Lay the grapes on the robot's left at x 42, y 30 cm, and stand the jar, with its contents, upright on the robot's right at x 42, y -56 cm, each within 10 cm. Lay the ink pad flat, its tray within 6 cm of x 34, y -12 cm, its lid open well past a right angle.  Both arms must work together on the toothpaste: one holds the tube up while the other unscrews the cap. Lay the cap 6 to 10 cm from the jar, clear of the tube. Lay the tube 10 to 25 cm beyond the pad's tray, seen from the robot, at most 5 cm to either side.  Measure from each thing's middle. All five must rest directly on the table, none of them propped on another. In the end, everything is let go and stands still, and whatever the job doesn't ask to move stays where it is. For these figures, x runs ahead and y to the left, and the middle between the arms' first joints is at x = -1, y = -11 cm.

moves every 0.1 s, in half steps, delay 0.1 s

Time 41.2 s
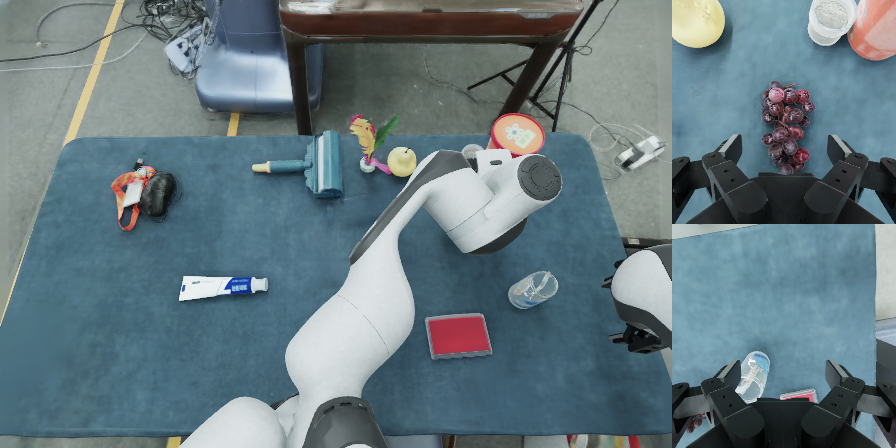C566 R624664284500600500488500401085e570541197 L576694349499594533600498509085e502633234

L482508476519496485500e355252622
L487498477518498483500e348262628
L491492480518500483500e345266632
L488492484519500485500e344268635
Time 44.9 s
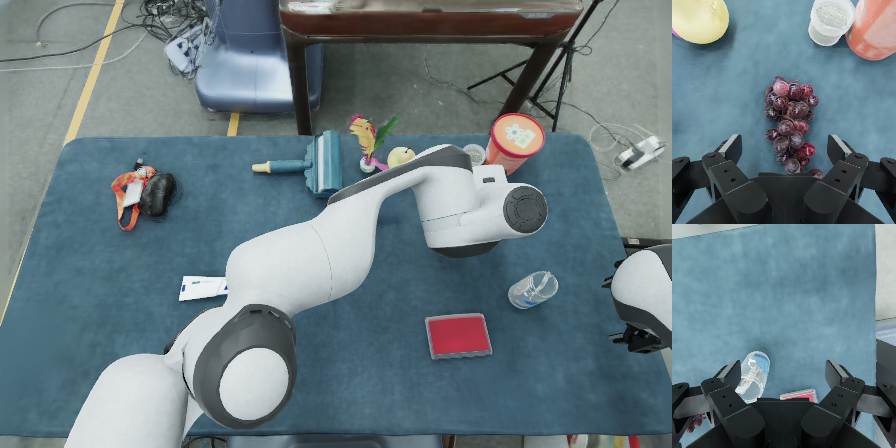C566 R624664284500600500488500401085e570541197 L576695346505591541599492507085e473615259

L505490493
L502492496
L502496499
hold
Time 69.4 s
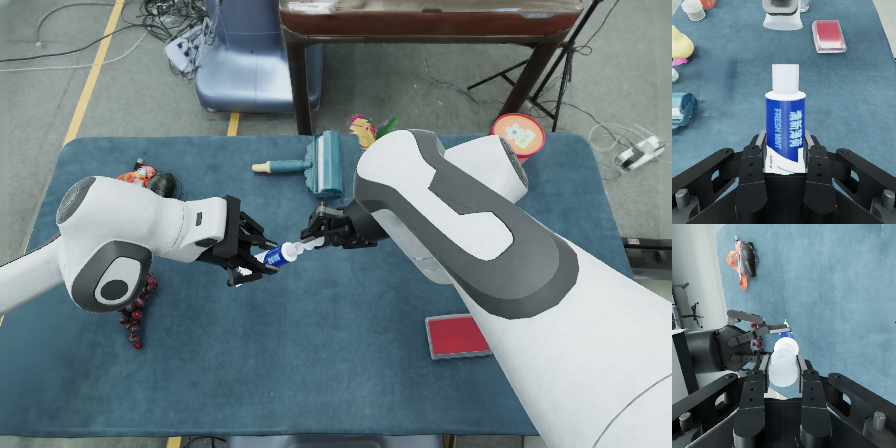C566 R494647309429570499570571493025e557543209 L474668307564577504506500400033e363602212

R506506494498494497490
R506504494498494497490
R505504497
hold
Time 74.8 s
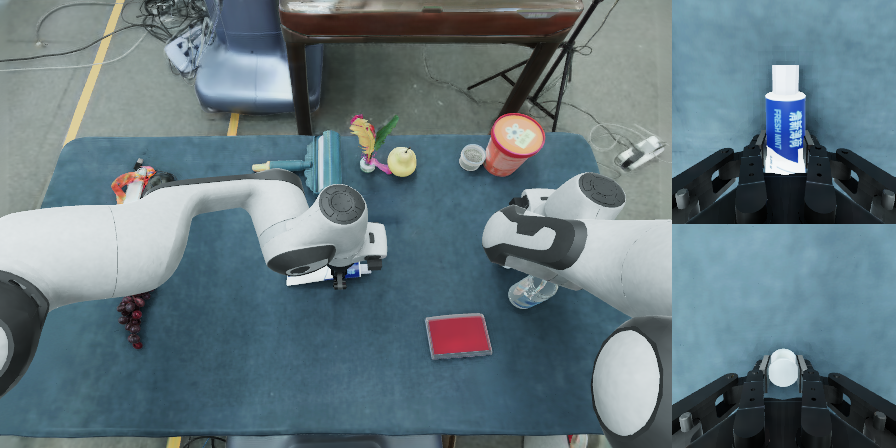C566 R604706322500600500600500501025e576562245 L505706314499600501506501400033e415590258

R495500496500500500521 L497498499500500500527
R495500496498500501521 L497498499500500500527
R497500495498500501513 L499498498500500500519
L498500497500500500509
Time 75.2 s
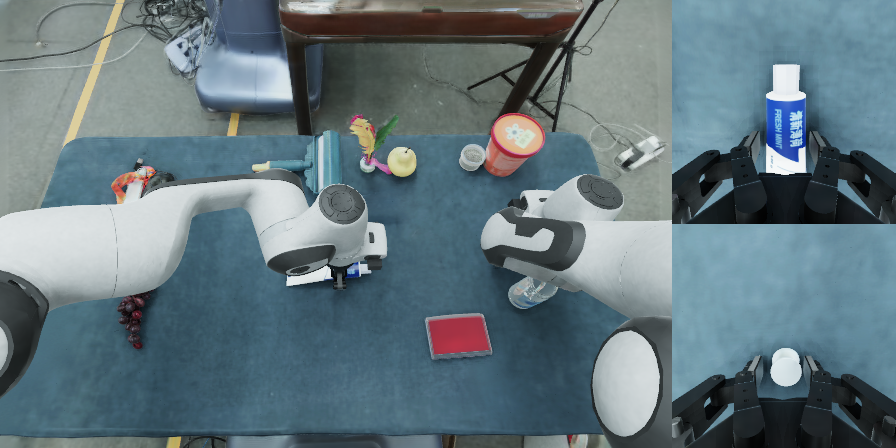C566 R603707321500600500600500502044e576562245 L504706315499600501506501400055e415590258

R502496499
R502496499 L500502496
R502496499 L500502496
R502496499 L500502496
R502496499 L500500496
R502496499 L500500496
R502496499
R502496499
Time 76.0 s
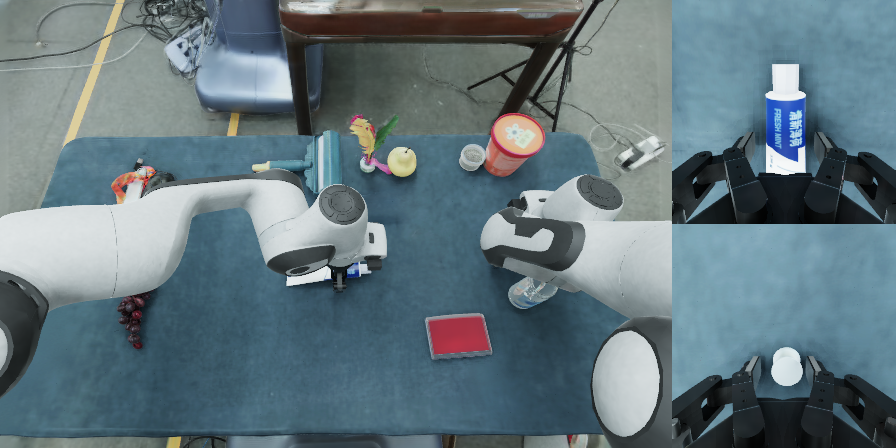C566 R603707321500600500600500501046e576562244 L504706314499600501505501400060e415590258

R502496499
R501464502
R500434504
R499380507
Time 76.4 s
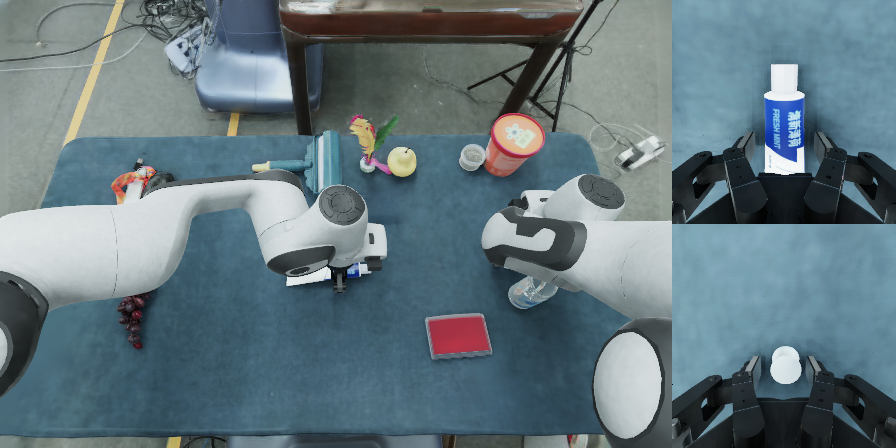C566 R604706321500600500600500501046e575561243 L504706314499600501505501400060e415590257

R499340510
R493326492499508498460
R488330475495518496460
R480378449484554496460 L502466499
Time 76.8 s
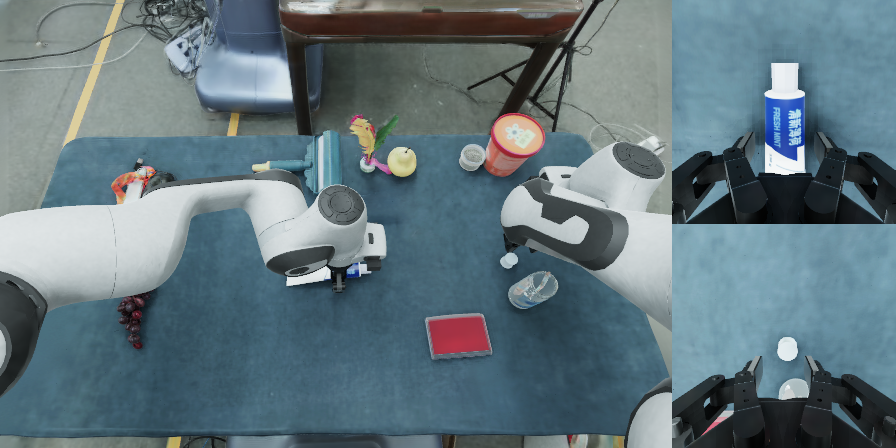C566 R603685323498600500600502500038e573554233 L504706314499600501506501400060e415589257

R475426432473588497467 L500434500
R468470415466612496476 L512396498498504501460
R467498406461622497485 L518370492498506501460
R466510400461628497495 L538392485500530500460
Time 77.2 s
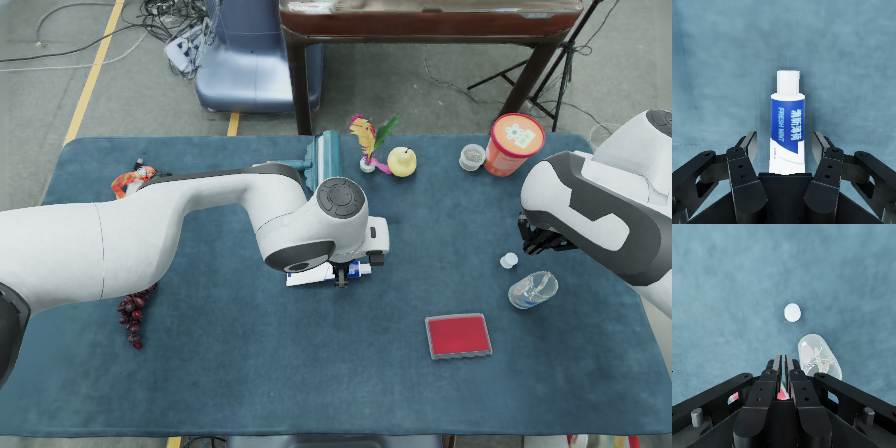C566 R598670314493599489592502460003e570548223 L506698315501600502506502400051e414587256

R462510397462630498500 L552424482503552498460
R458506398464632497500 L571466476504566495464
R458500398464632497500 L584492473502572492474
R455498397464632497499 L598506479504576491484
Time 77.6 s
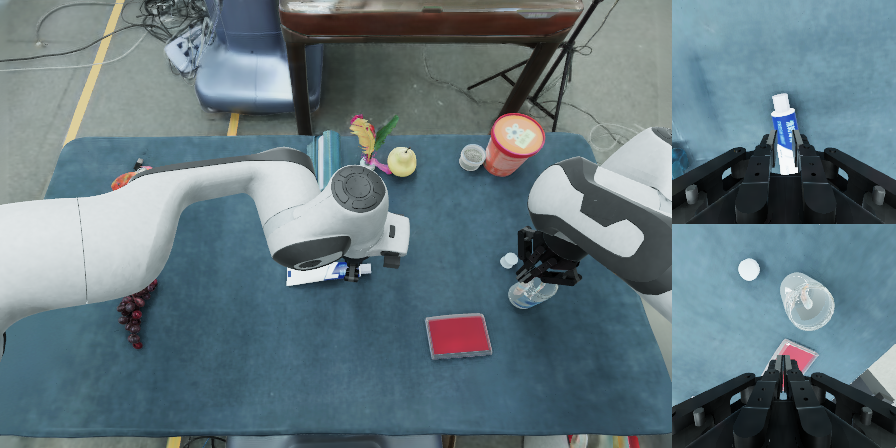C566 R592672300481596477549489414001e570546219 L514685313503600506484506401011e415582253

R452498396464632497499 L610510483505578488494
R454498395462634498499 L618512488505580485500
R453498393462634498499 L621512493504578484500
R456498394463634500499 L622510500503578482500
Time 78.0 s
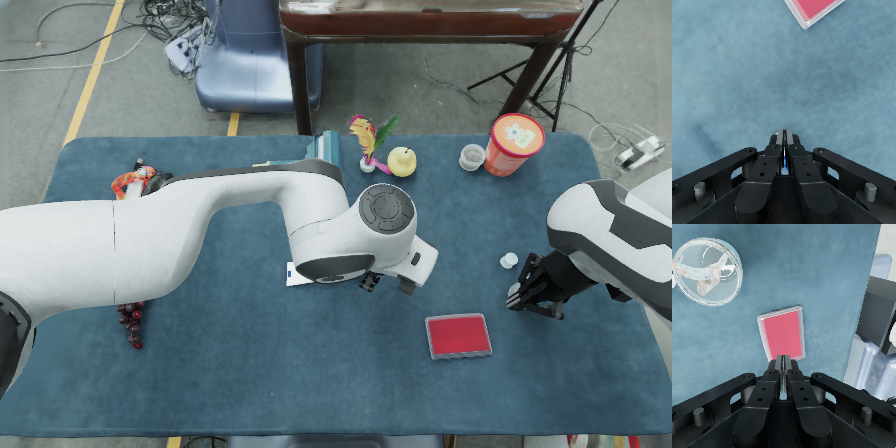C566 R584672285463590478480469407001e570543210 L530686307510599508445512418001e420586257

R457498393463634500499 L622510500503578482499
R462506402464634497499 L623512501503578482499
R466516411465634495499 L623514501504578484499
R471528425468624496499 L622516500504578484499
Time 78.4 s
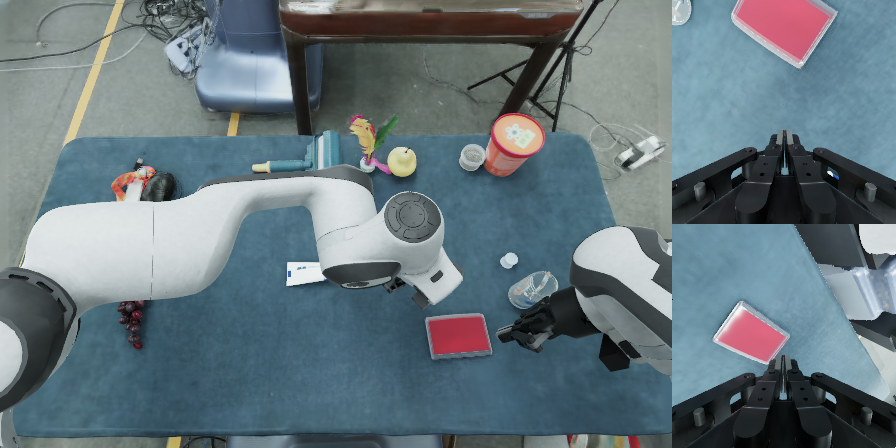C566 R578672273450586487436453439001e569541198 L543686305518598506421518441001e425592261

R476538433469614495499 L621518498504576484499
R480576445480580493499 L610528495503574485499
R485612453489548493499 L598540495503570485499
R492632470493524492499 L576564489500548488499
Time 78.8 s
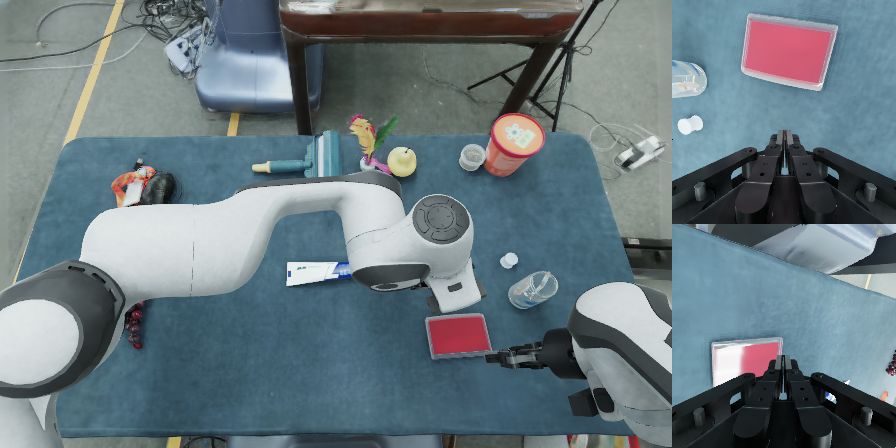C566 R573678265446584503417447484001e567541190 L558687302525597502406525475001e433599264

R500642484492510493499 L560586484498528492499
R510626494491504492499 L541590483496514493499
R518610499491500492499 L529586486495508496499
R521576504492498491499 L519562496496506498499
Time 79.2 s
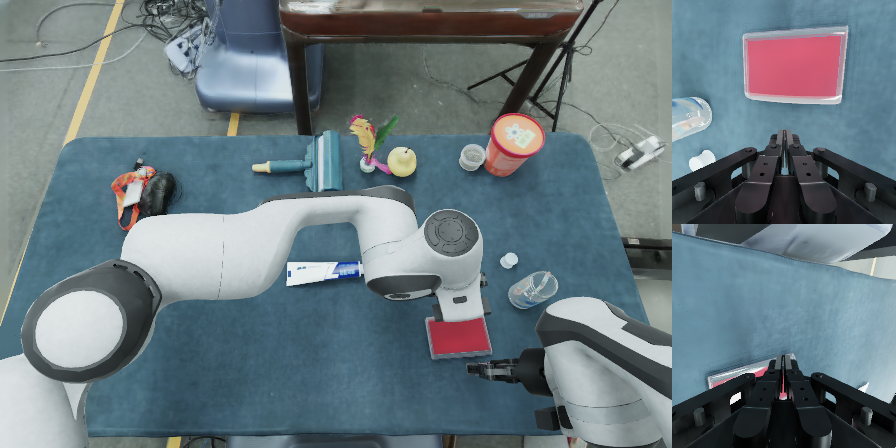C566 R570693262446584507416447491001e569542202 L566695298528596499405528490001e437607266

R521550509493498492499 L516540507
R519530510495498491499 L512524514
R517520509496500493499 L513516515
R513516506498500492499 L512516514
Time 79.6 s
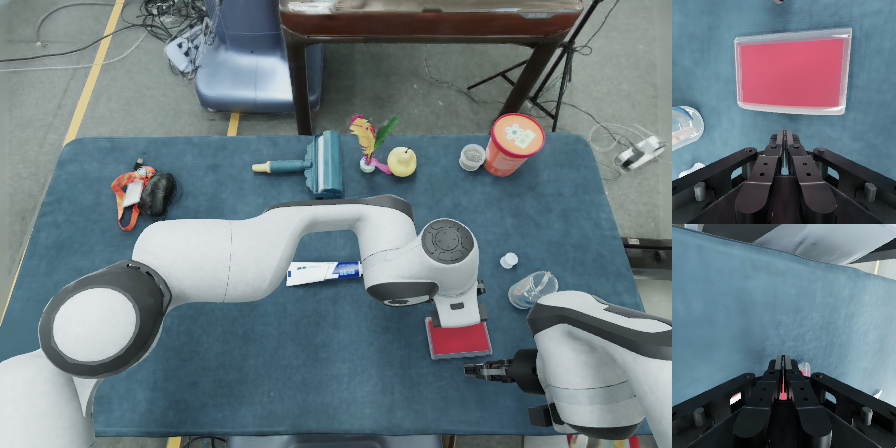C566 R571699262447585505415447492001e571544212 L566699297529596498405529490001e438610267

R511516503498500492499 L511518512
R510516501497500495499 L511518507
R504512500 L507516505
R504508500 L504512502
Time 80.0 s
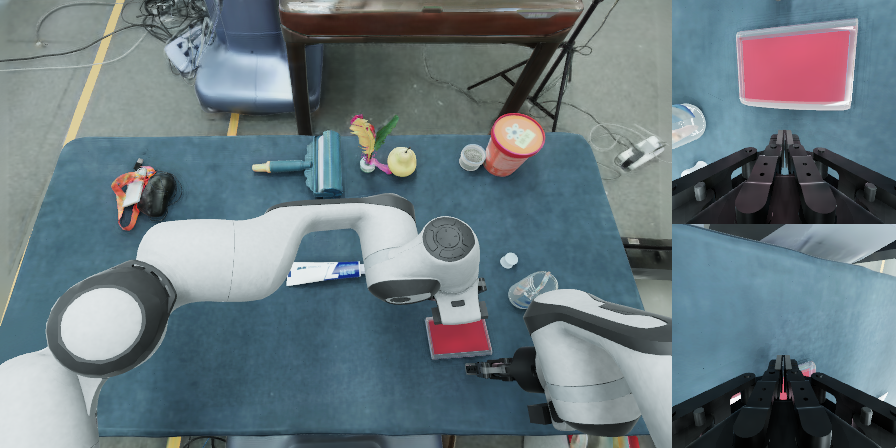C566 R572700262449586505414449492001e571544213 L568700298529596498405529491001e439611267

R503504501 L500506500
L496500500
L496496500
L496494500
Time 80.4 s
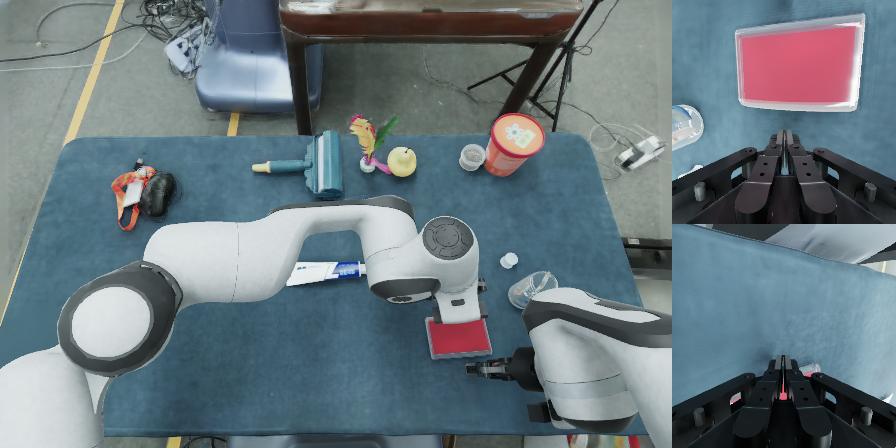C566 R573701262449586504414450492001e571545215 L568702298530595497405530491001e440614267

L496494500
L497494499
L497494499
L497494499
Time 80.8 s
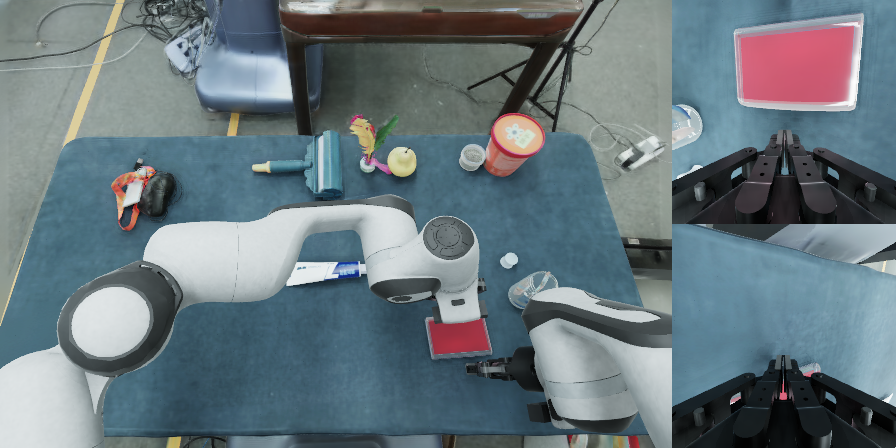C566 R573701262449586504414450492001e571545215 L568702298529596497405529491001e440614267

L497496499
L496498500
L496498500
L496498500
R496506505 L493506492
R494514510 L494516485
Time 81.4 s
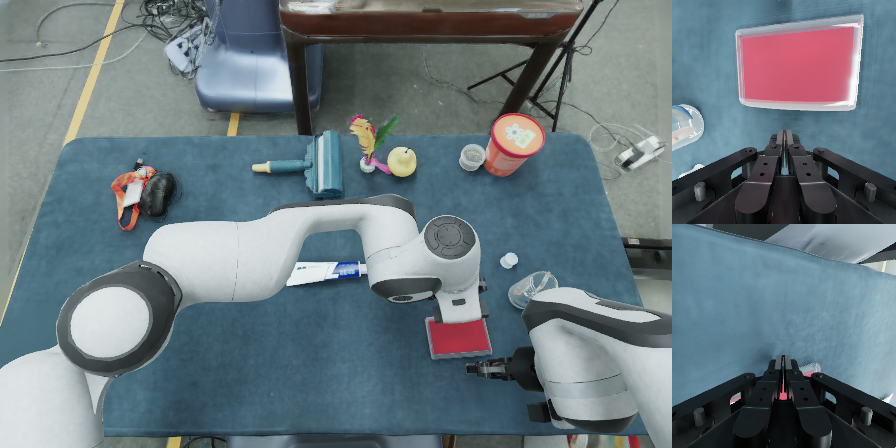C566 R573701263449586504414450493001e571545216 L568702298529596497405529491001e440614267

R493522516 L493524479
R494532517 L491530473
R498530513 L494524478
R502526508 L497516483
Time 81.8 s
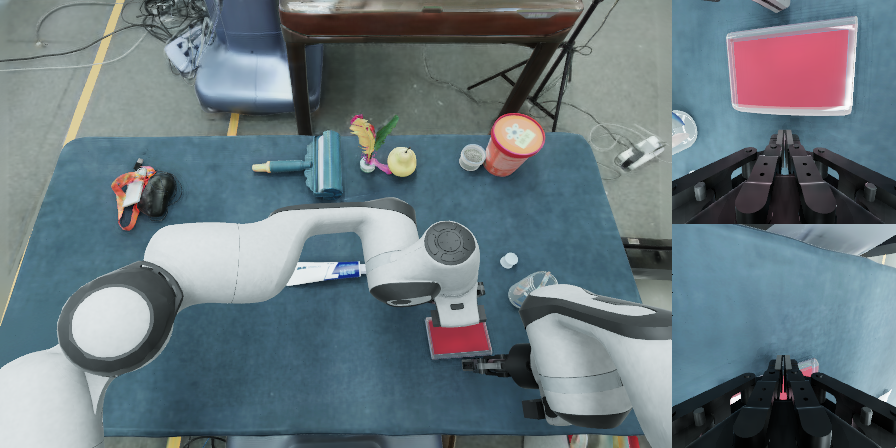C566 R571702265449586506414449493001e571545217 L567704297528596497404527493001e440614267

R505520504 L500510488500496496499
R506516503 L502506492499496494499
R505512501 L502506492499496494499
R505512501 L502506492499494494499
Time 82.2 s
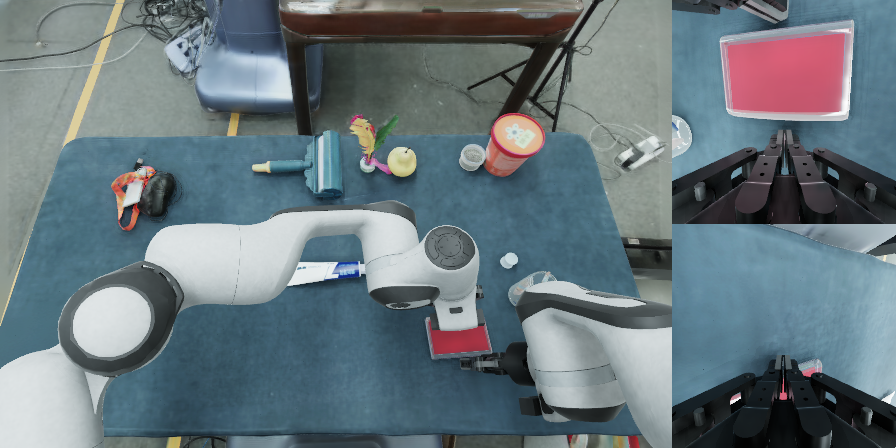C566 R571704265449586505414449493001e571547220 L567705296527596498404527493001e440614267

R503510501 L502506487498496497499
R503508501 L502504483
R500506500 L502502480
L504500479
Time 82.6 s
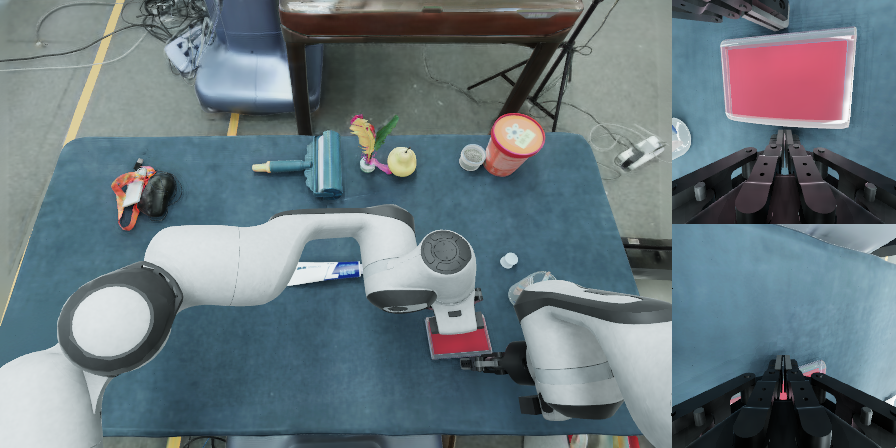C566 R572705265449586504414450492001e571547221 L567706294529596497404528491001e439614267

L504500479
L502500480
L502500476
L502500471
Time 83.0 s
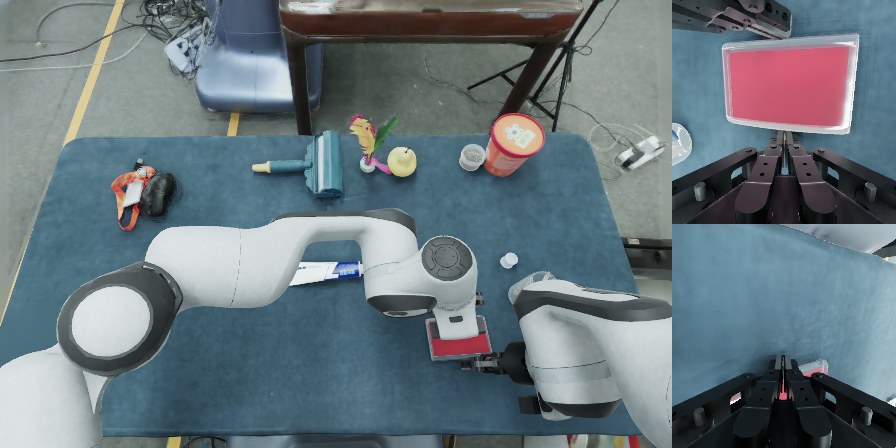C566 R572706265449586504414450492001e571547222 L567706292529596498405529491001e439614267

L501488469
L498476469
L496462465
R501496502 L496450465
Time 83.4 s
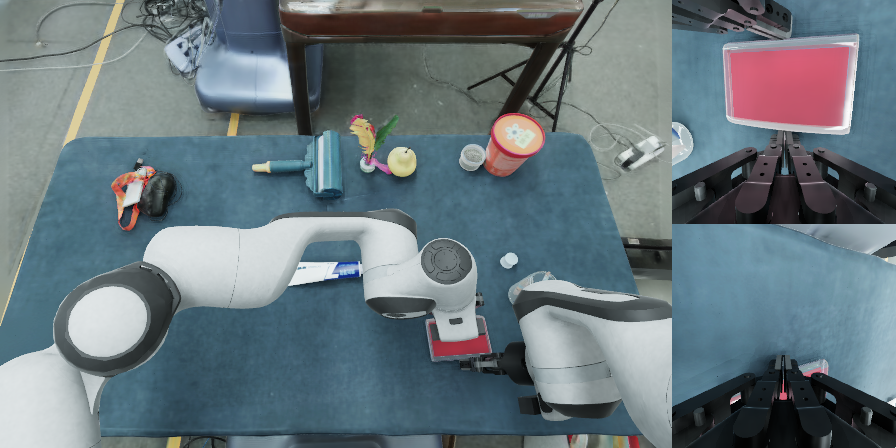C566 R571706265449586503414449492001e571547222 L567705292529596499405529491001e438613267

R502496503 L497440458
R503496505 L495436455
R501496506 L495438447495502503499
R500496504 L495442443493502504499
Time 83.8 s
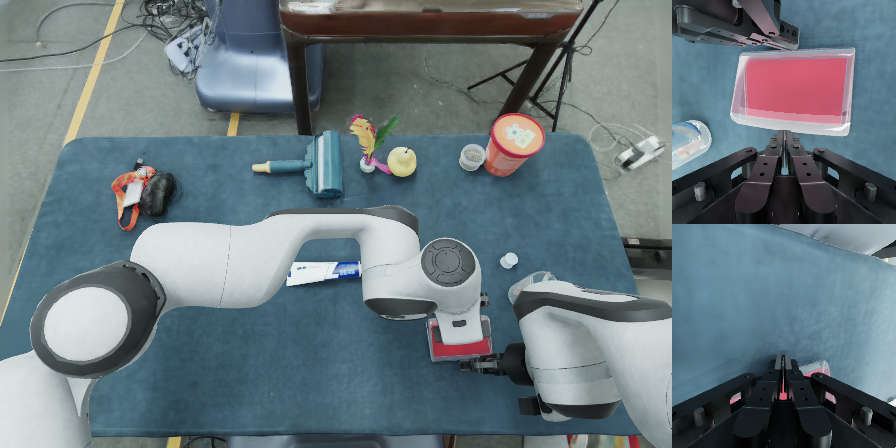C566 R572706265449586503414450492001e571547222 L568697290531595500405531492001e436609267

R514468488 L493452472485486513499
R529438470 L492460502476470523499
R548392468 L495472512461444536540
R556354466 L504478516451424547540
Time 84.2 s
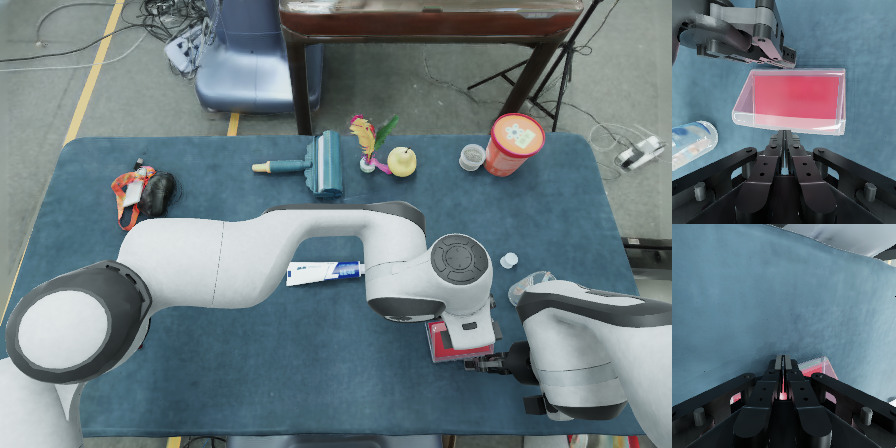C566 R575703265451587503413451491001e571546217 L566691287527596497405526481003e437605266

R559334478502496499540 L517478509440404557540
R560328489504490491540 L526478501434394563540
R560336507503476477540 L530480497434388565540
R563348526504466468540 L532484496432386566535
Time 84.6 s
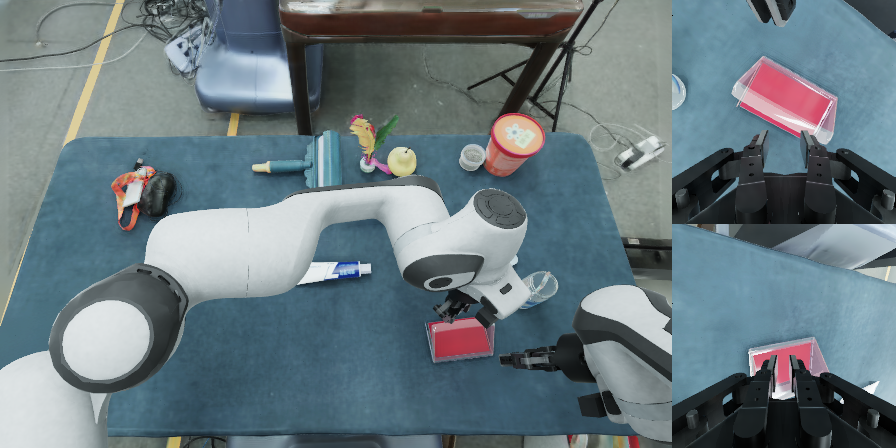C566 R586681266454589504412455485018e569541195 L565689288507597476424490436037e449605265

R565364537502462462540 L530488492435394560526
R566378539499460462540 L531494489436402553516
R558410525496468468540 L528502489442418540507
R551436512492476474536 L524506486447430532500
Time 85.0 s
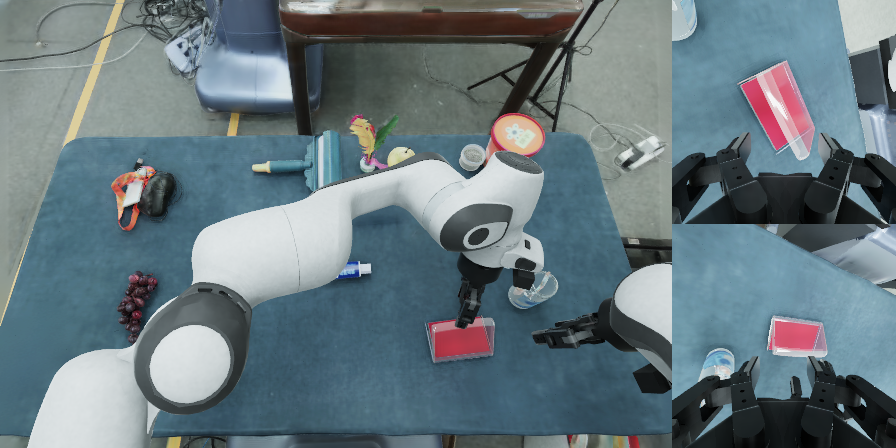C566 R595659276470595503410473465053e565541181 L566686288497588452476453415068e465609262

R537470493489486485527 L524522470461454520500
R525492479489494493518 L524536454471474510500
R516506472488498495510 L521542444481488504500
R514512469487500498500 L522540441486494499500
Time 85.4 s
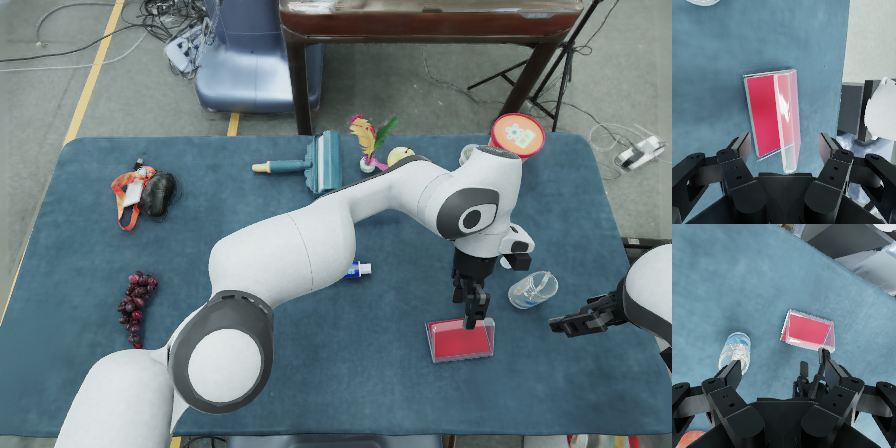C566 R599651280478597503411481458084e564542180 L568690287501580440502440420068e469616261

R513512470487500498500 L519526452489498497500
R513512470487500498500 L512512465491500496500e498502501
R511510475490500499500 L507502480491500496500
R505508485493500499500 L505496485493500495500
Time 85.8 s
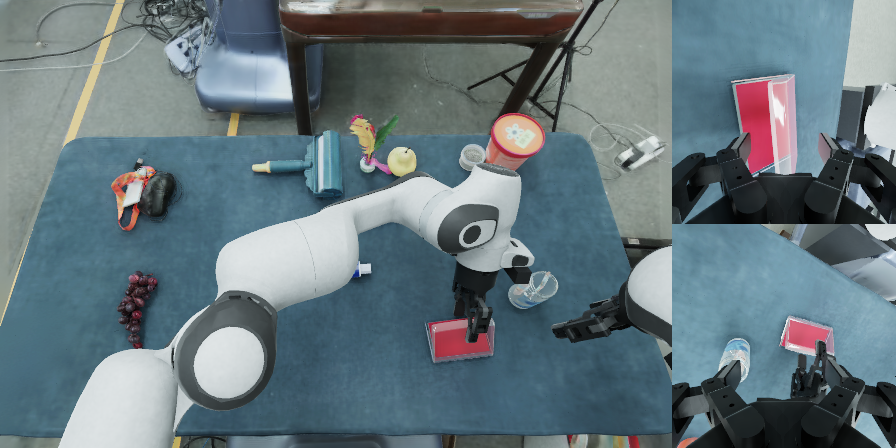C566 R600652277478598500412480458085e564541180 L569695282501578438504438422068e469618261

R501506495 L505494488493500495500
L505490488493502495500
L503492489495502496500
L501496493
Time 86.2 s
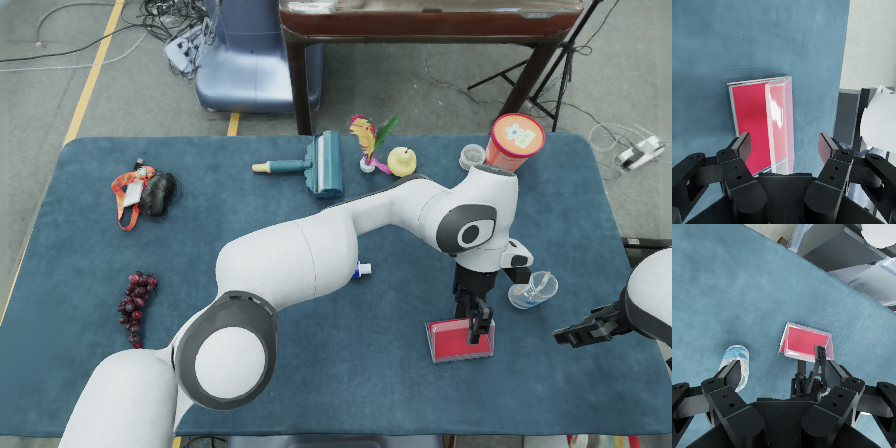C566 R600653276478598497412479458085e564541180 L570695281502577436505436423068e469618261

R501498502 L500498496
R501496502
hold
hold
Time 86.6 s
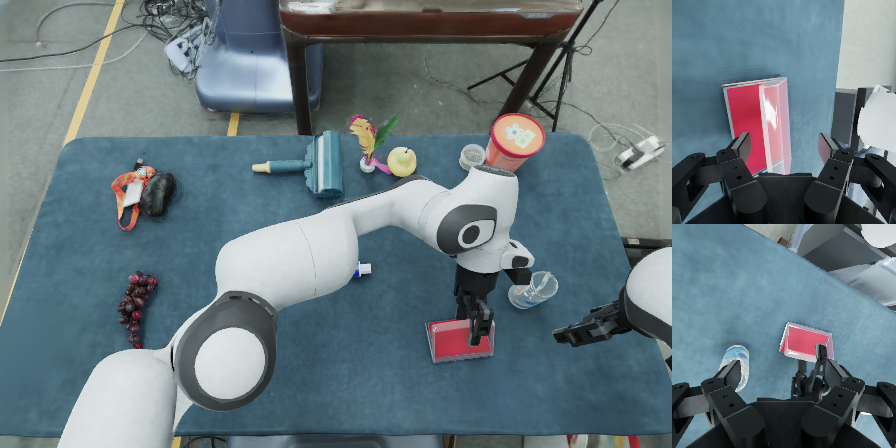C566 R600653276478598497411479458085e564541181 L570694280502576435503435424068e469618261

hold
hold
hold
hold
L500500500500500500460
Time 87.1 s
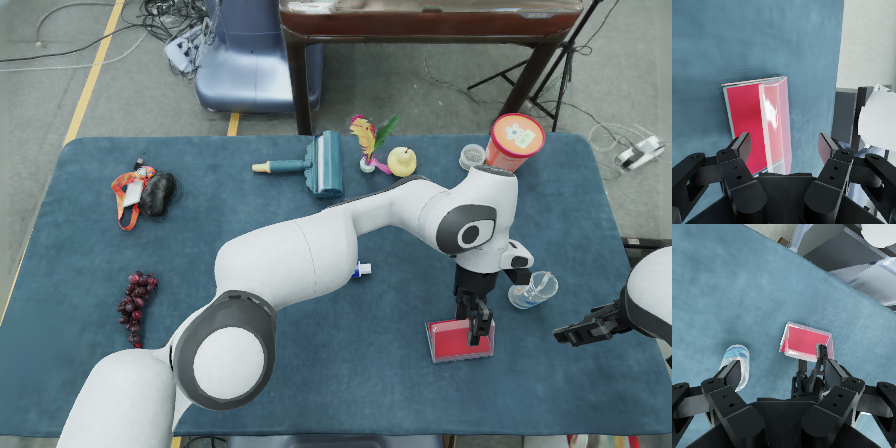C566 R600653276478598497411479458085e564541181 L570694280502576436503436424068e469618261

L500500500500500500460
L500500500500500500460
L501500502500500500460
L501500502500500500460
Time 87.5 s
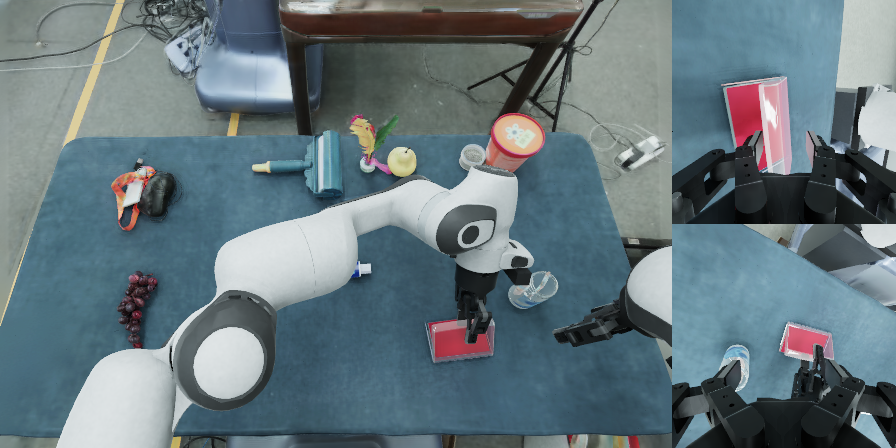C566 R600653276478598497411479458085e564541181 L570694280502576436503436424039e469618261

L501500502500500500466
L501500502500500500475
L500500500500500500485
L499506505503500501491
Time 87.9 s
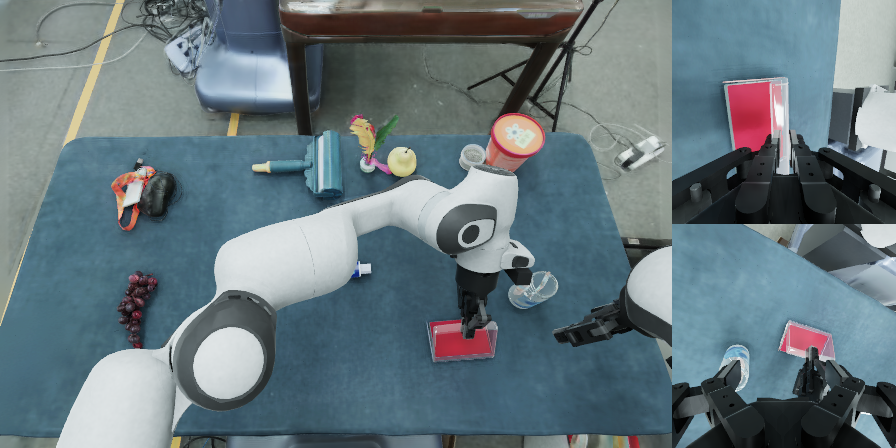C566 R600653276478598497411479458085e564541181 L570693279503576435503435424009e469617261

L498508504501500502491
L498508504501500502491
L498508504
L498508504
L498508504
L498508504
L486494503501496502491
L473478501501490502491
L428478499501474502491
L388478493500458500491
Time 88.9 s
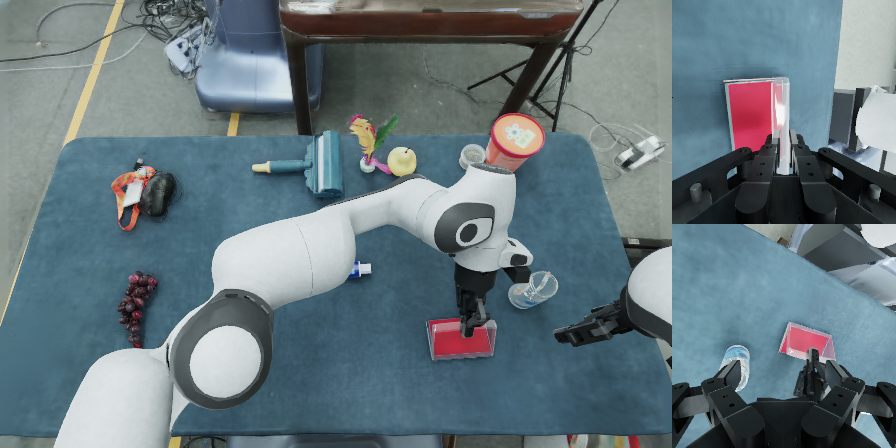C566 R600653276478598497411479459085e564541181 L569693281504576435505435424009e465616262

L350478484500448500491
L324478469498442501491
L315478447497442502491
L323480424495442503491
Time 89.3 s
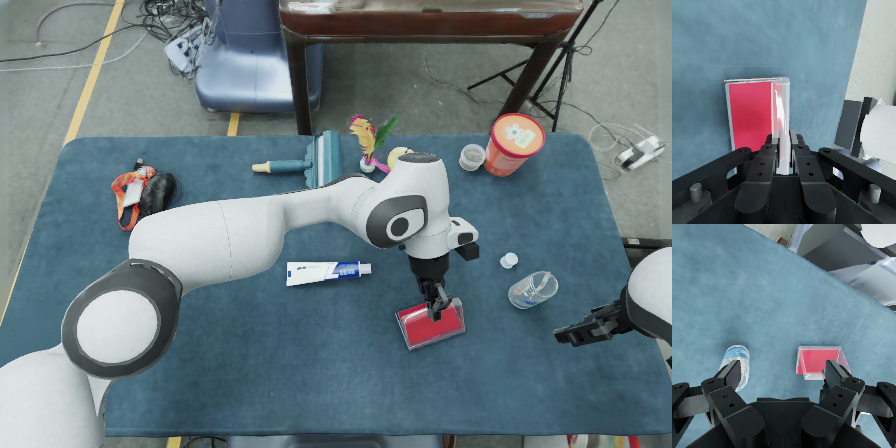C566 R600653276478598497411479459085e564541181 L550693288523577440525436427009e438610266

L334478415496442505491
L343476426498440504491
L343474442500438504491e311434387
L343472454500436504491e326436369
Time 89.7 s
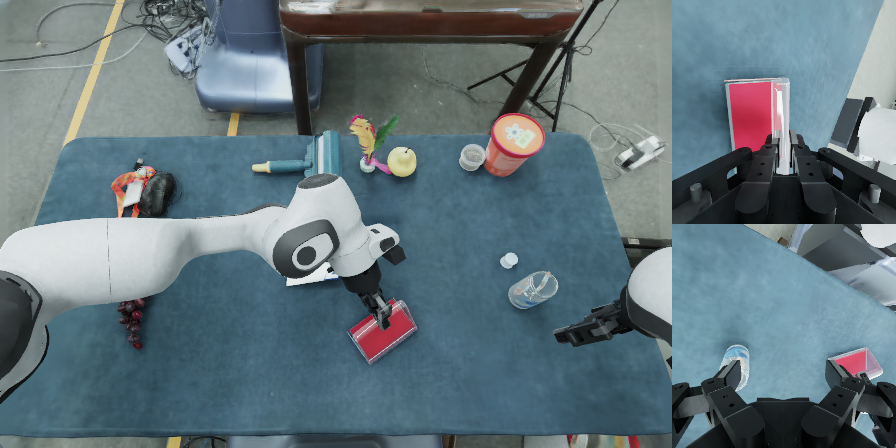C566 R600653276478598497411479458085e564541181 L525693282540575448544434439009e404603257

L349472462500438504491
L358472466499440503491
L389476471499448505491
L414480475499456505491
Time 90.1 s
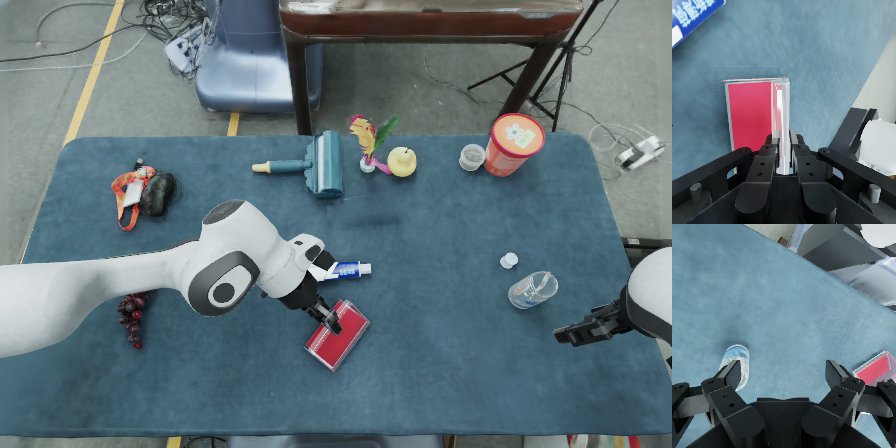C566 R600653276478598497411479458085e564541181 L498693279555575464562434457009e380597238

L451488479499470505491e468466435
L476496486499482505491
L497496490499490505491
L505494497500494504491
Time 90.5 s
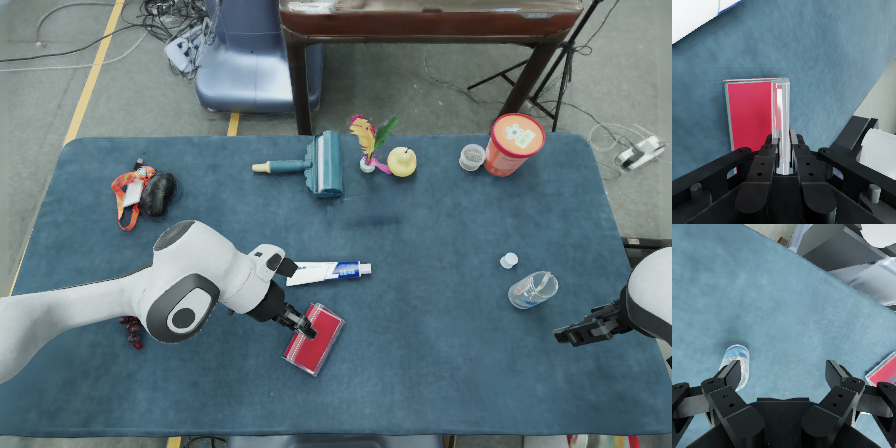C566 R600653276478598497411479458085e564541181 L491693277558575469566434464009e373595228

L508492498500496504491
L507492501500496504491
L507492501500494504491
L507492501499494505491
